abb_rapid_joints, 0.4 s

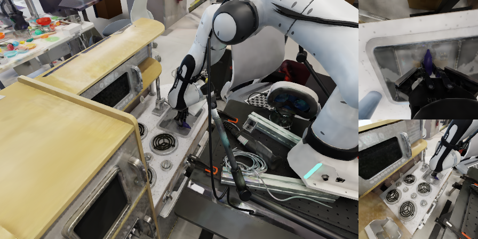R joints -15 70 -4 -96 12 167 -25, 556 -191 -44, -1 1 -100, 5 100 1, 27. Camera 186 539 769, 34 -64 -69, -88 -47 0
MoveAbsJ [-14.8,69.8,-3.5,-96.2,11.8,166.7,-24.6], vmax, fine, tool0;
g_MoveTo 27.2;

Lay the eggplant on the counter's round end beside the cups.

MoveAbsJ [-16.9,56.2,-4.3,-107.5,11.5,164.3,-27.4], vmax, fine, tool0;
g_MoveTo 0.2;
